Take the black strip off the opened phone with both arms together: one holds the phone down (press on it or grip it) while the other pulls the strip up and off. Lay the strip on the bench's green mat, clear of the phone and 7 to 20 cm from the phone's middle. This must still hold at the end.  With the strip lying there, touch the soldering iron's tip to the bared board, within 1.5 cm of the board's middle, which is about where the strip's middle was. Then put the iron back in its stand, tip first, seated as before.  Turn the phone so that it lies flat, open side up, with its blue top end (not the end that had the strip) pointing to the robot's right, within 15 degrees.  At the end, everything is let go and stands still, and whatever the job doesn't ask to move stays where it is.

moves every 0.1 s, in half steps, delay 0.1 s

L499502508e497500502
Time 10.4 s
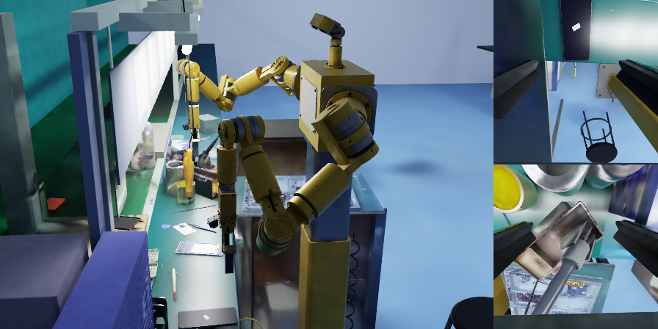C520 R439688789500600499484501599092e472636829 L485687556499600501487499599091e517640523

R506502501 L494512536505502497500e488502514
R506502501 L486522566508504494500e475504527
L481532597507506493500e466504542
R503502500 L482540623507510490500e455500554
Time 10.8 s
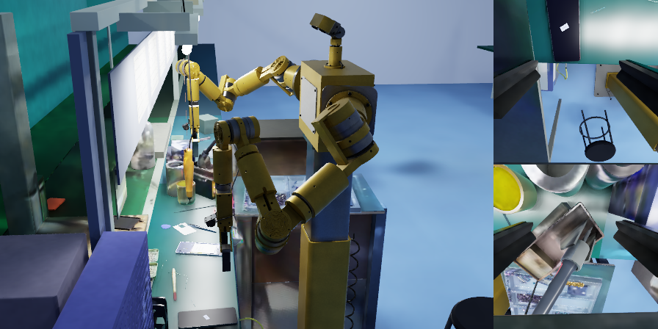C520 R439688789500600499485501599092e472636829 L482690565501600504489497599091e513640527

R503502500 L484544639507510490500e450500568
L486550650506510491500e448498579
L495554658503512493500e447494587
L501558656501512494500e450490595
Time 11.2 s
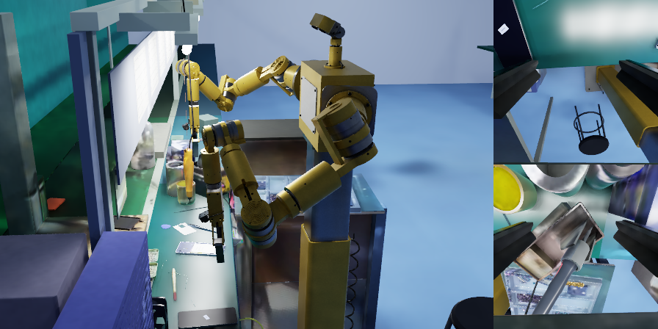C520 R439688789500600499485501599092e472636829 L478700595508599507496493600091e503640541

L502560651498512497500e455486598
L504560640496510501500e459482601
L504558627495510503500e469480598
L503556611495508506500e476480593
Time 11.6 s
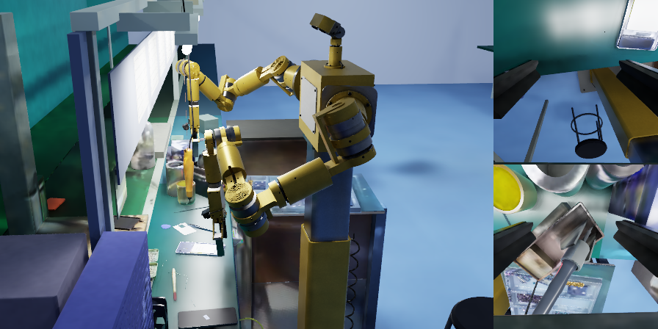C520 R439688789500600499485501599092e472636829 L478713625509600505504495600091e494636561

L501550595496508508500e483480586
L500544579496508508500e487482575
L497536561496506508500e494484563
L495526545497504507500e496488547
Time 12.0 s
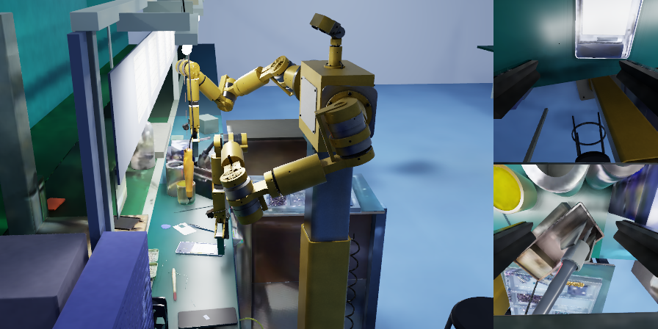C520 R439688789500600499485501599092e472636829 L477723643503600500510499599091e490632577

L498514528499502506500e498494528
L502506513e501498512
L503502505
L502500503
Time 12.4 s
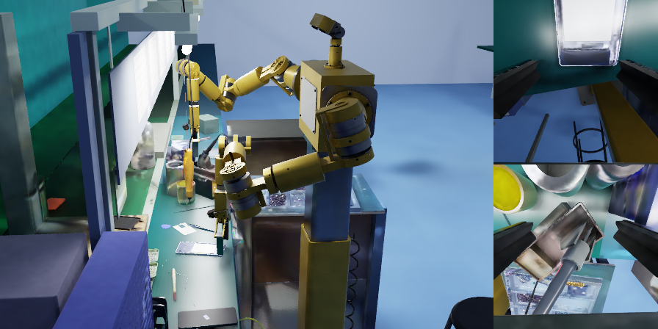C520 R439688789500600499485501599092e472636829 L476726648499600499512501599091e490631583

L503502505
L503502505
L503502505
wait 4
R500474500500500500486
R500448500500500500486
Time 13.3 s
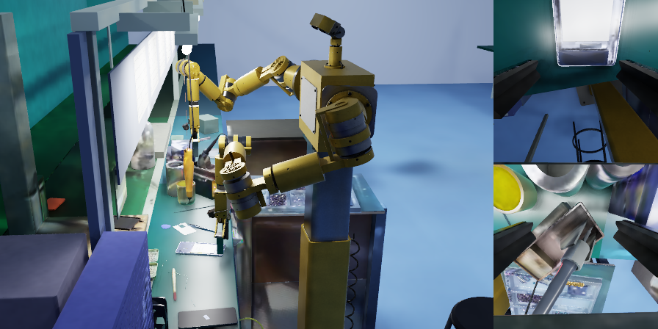C520 R439687789501600500484501599090e471635829 L476726648499600499512501599091e490631583

R496448498498500501460
R496460498498500501470e489454515
R497468500501500502460e492452523
R496466508503500500469
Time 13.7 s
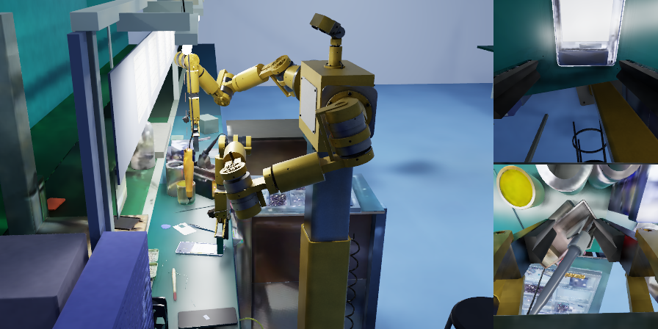C520 R440679788501600499484502599042e468629829 L476726648499600499512501599091e490631583

R497474502500500500464
R497480500498500501479
R499490498500500503495e502476516
Re502480516
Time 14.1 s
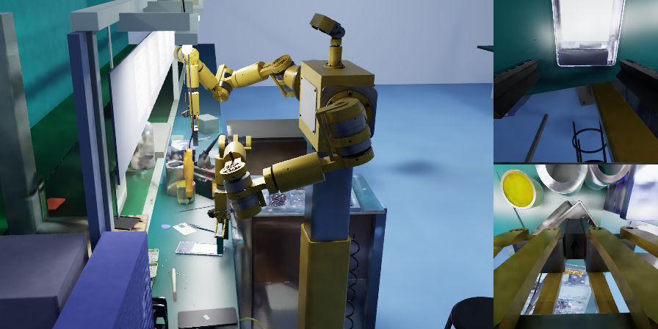C520 R440674789501600499484501599000e467624830 L476726648499600499512501599091e490631583

R499498508
hold
hold
hold
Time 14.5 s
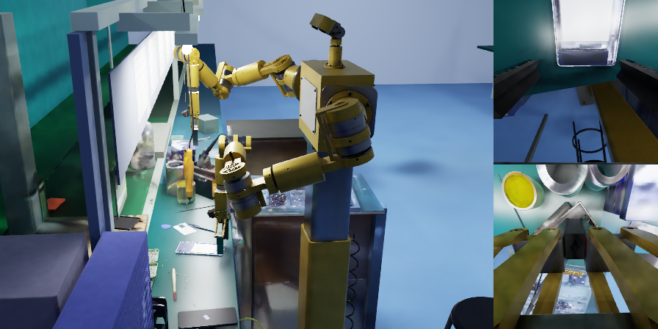C520 R439674789500600499484501599000e467622832 L476726648499600499512501599091e490631583

hold
R500502493e498500494
R499512471501498502500e494502485
R498522442501494504500e489504471
R503530417501490509500e487506458
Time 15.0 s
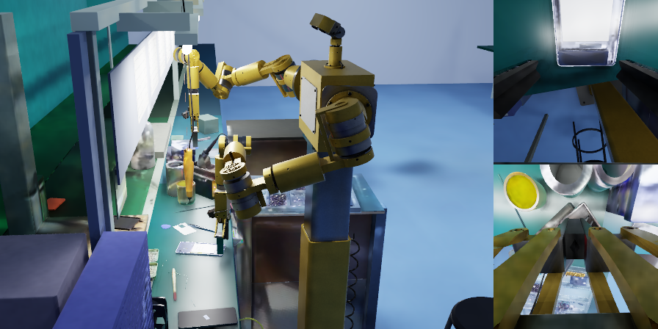C520 R439675785499600499484500599000e467622830 L476726648499600499512501599091e490631583

R512536396501488512500e486506449
R524540378499484513500e484504440
R537540369496480512500e484502433
R549538369496478512500e485498430
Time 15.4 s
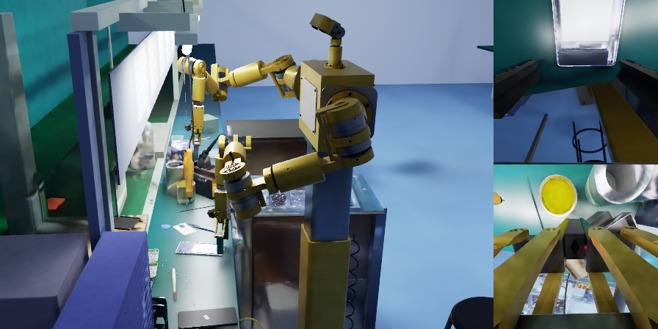C520 R442684762491600499475499597000e464623819 L476726648499600499512501599091e490631583

R562538373496478512500e486492429
R574534383494476512500e489490432
R580532402494476509500e492488440
R576530421495478506500e492486444
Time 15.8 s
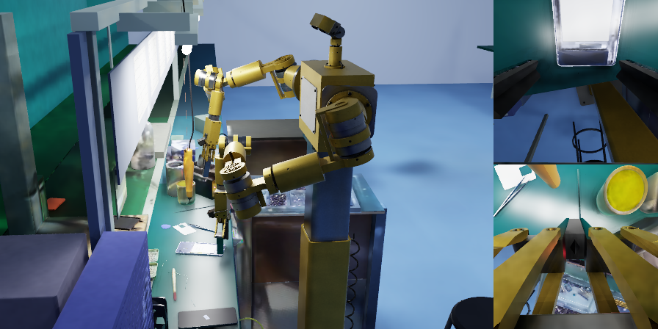C520 R456692736483598492461500592000e461622806 L476726648499600499512501599091e490631583

R567524443496480505500e495486455
R554518462498486504500e497488465
R532510480500492503500e498492477
R513504494e500498493
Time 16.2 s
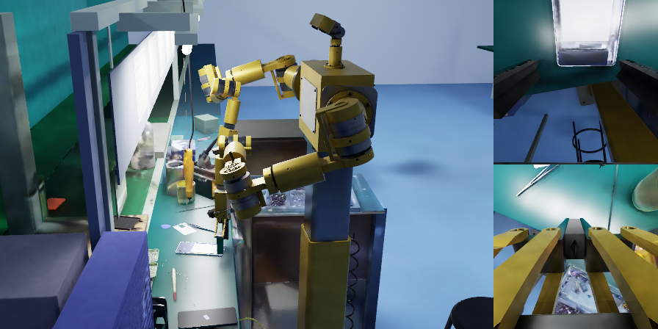C520 R469697725481597488451501587000e460620797 L476726648499600499512501599091e490631583

hold
hold
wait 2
R499502488497502500500e500502500
R495506462492510496500e502506489
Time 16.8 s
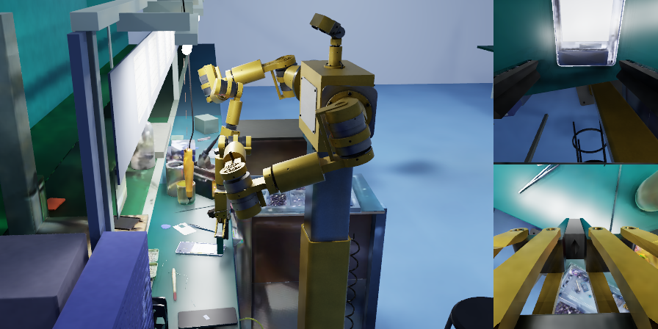C520 R469697724480597487450502587000e460620795 L476726648499600499512501599091e490631583

R489514429485520493500e504514475
R483522400481528494500e508518460
R477530381479534491500e512524447
R472536368476538490500e517528441
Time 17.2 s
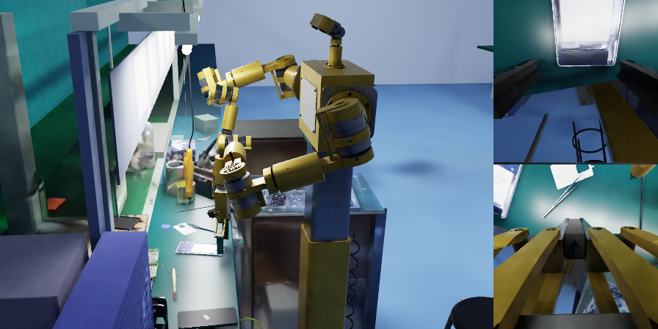C520 R465700706481596478467515593000e462622789 L476726648499600499512501599091e490631583

R464540366476542490500e522530438
R461544369476542490500e525530435
R459548377477540492500e528528436
R461552393481538494500e532526438
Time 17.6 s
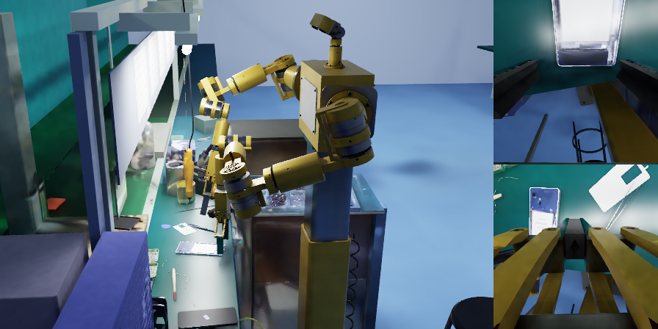C520 R455708678478591466499535594000e466628777 L476726648499600499512501599091e490631583

R465550409482534496500e533524442
R472546426485528496500e530522452
R479540446489522498500e527516459
R488530462492516499500e521512471
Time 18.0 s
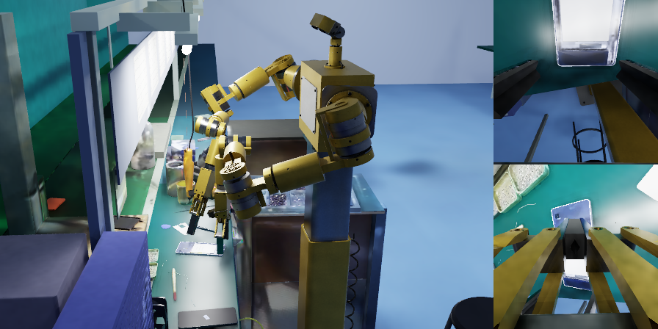C520 R446717660471587460523547585000e472632766 L476726648499600499512501599091e490631583

R494518477496508498500e512506482
R501508492e506502491
hold
hold
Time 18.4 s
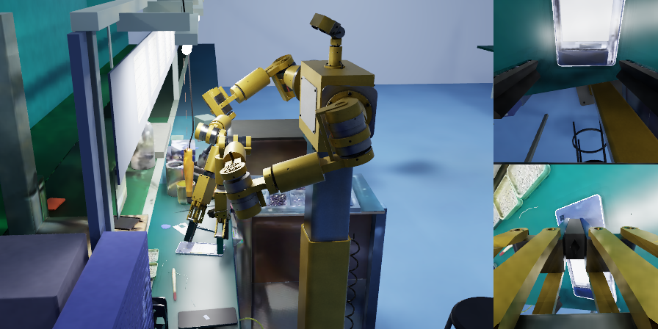C520 R445721656470586459528549583000e474634762 L476726648499600499512501599091e490631583

hold
hold
L500502500500500500483
L498502501500500500483
R500502500 L497502502500500500488
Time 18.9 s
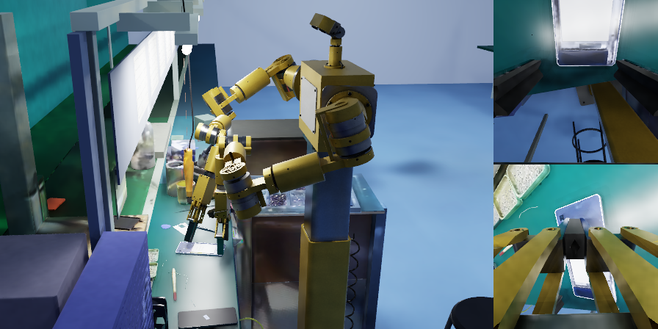C520 R445721656470586459528549583000e474634762 L476726648499600500512501599080e490631583

L497504502
L497504502
L498504501
R500502500 L498504501
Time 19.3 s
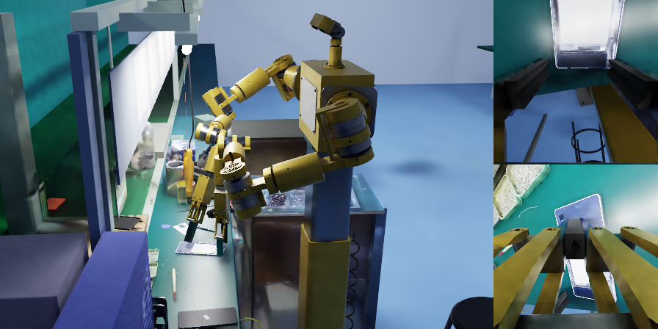C520 R445721656470586459528549583000e474634762 L476726649499600500511500599073e490631583

L497504502
L497504502
R500502500 L498504504
L498504504
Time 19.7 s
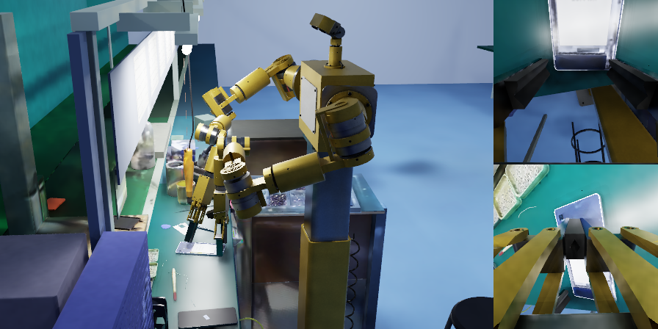C520 R445721656470586459528549583000e475634762 L475727649499600500511500599073e490631584

L498504501
R501502502 L498504501
L497506502
L497504502
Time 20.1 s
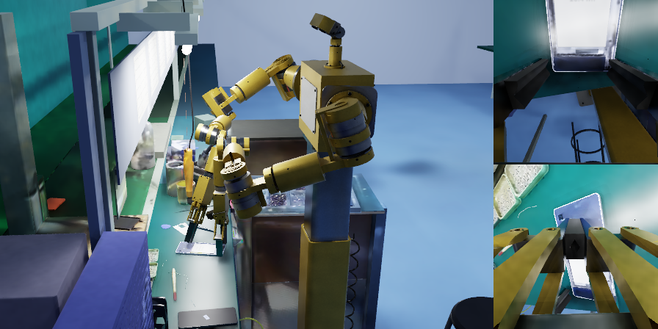C520 R445721656470586459528549583000e475634762 L475728650499600500511500599073e490631584

L498504501
hold
R500502500
R501504502
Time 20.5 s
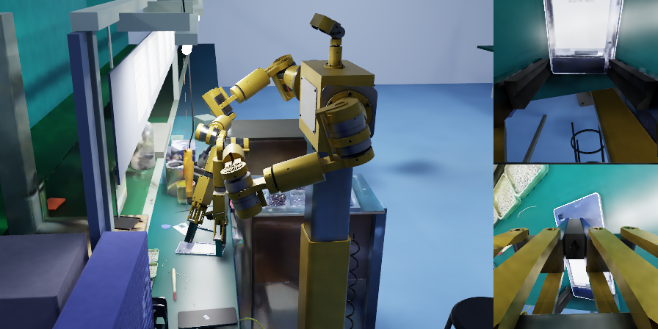C520 R445721656470586459528549583000e475634762 L475728650499600500511500599073e490631585

R501504502
R500504503
R501504502
R501504502
R500504500
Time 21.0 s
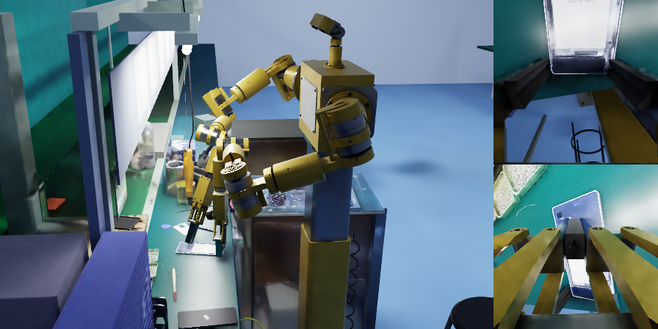C520 R446722656470586459528549583000e475635762 L474728650499600500511500599073e490631585

R500504500
R501504502
R501504502
R501504502
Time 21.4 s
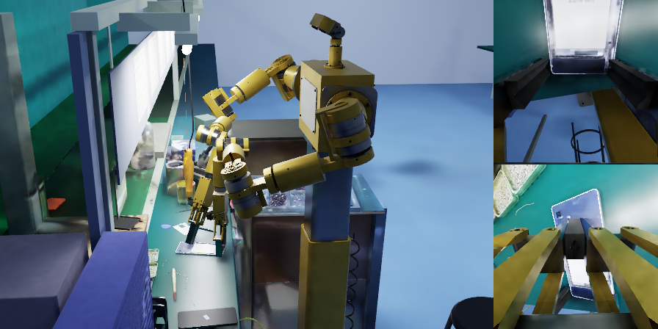C520 R446723656470586459528549583000e475635763 L474728650499600500511500599073e490631585

R501504502
R501504502
R500504503
R500504500
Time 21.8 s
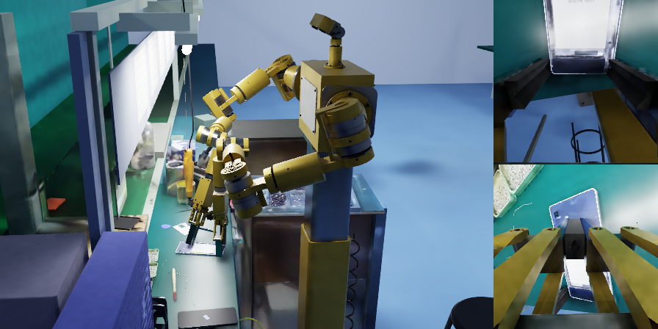C520 R446723656470586459528549583000e475636763 L474728650499600500511500599073e490631585

R500504500
R501504502
R501504502
R501504502
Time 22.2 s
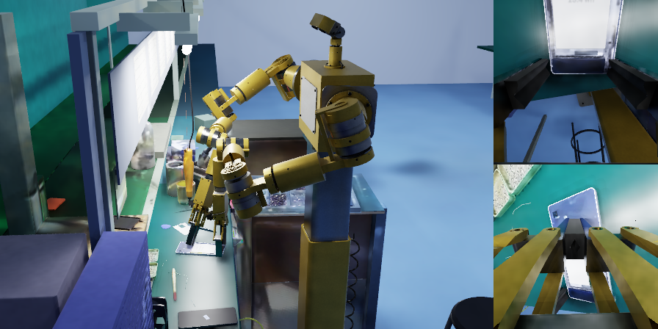C520 R447724656470586459528549583000e475636763 L474728650499600500511500599073e490631585

R501504502
R500500500
hold
R500500503
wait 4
L500502500
L497504500
hold
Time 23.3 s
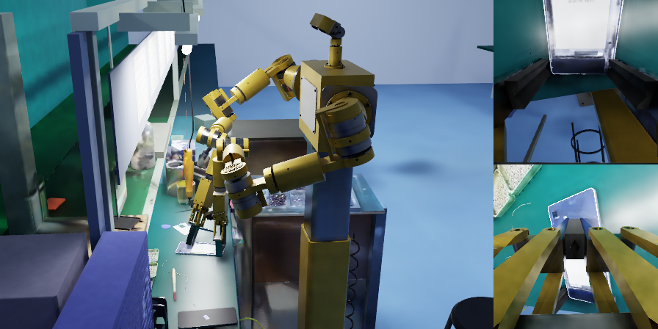C520 R446724656470586459527549583000e475636763 L474729650499600500511500599073e490631585

hold
L500502500
hold
L500504500
L500504500
L500504500
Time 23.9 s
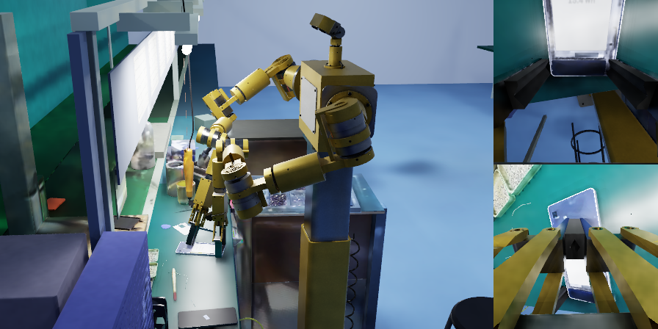C520 R446724656470586459527549583000e475636763 L474729650499600500511500599073e491632585

L500504500
L500500500
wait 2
L502498499
L500496497
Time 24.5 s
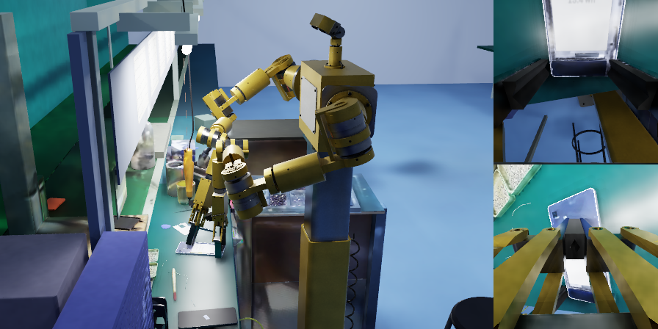C520 R446724656470586459527549583000e475636763 L474730650499600500512501599074e491632585

hold
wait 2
L500498500
L500496500
L500496500
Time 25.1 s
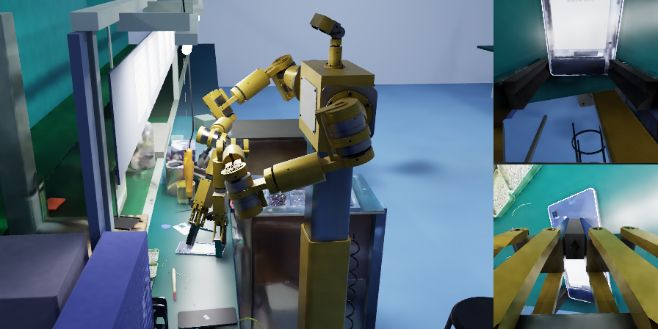C520 R446724656470586459527549583000e475636763 L474729650499600500512500599074e491632585

R502500499 L500496500
L500496500
hold
hold
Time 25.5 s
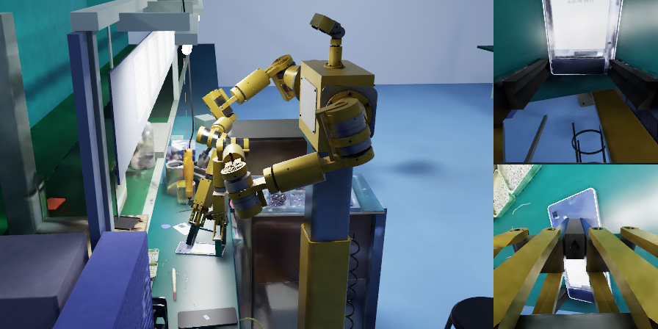C520 R446724656470586459528549583000e475636763 L474729650499600500512501599074e490631585

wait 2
L500498500500500500483
L500498500500500500483
L500500500500500500489
L500500500500500500494
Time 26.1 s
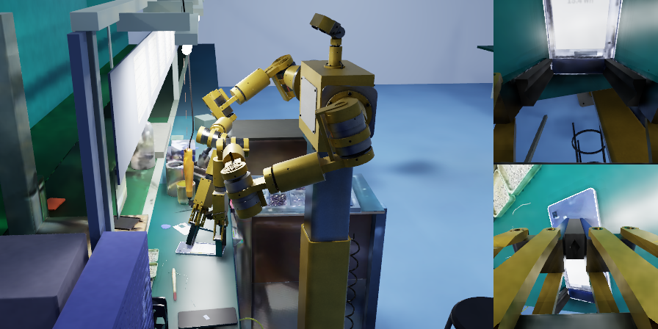C520 R446724656470586459527549583000e475636763 L474728650499600500512501599063e490631585

L500500500500500500494
L500500500500500500494
L500500500500500500504
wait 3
L500496500
L500492500
L500486500
L500480500
L498472501
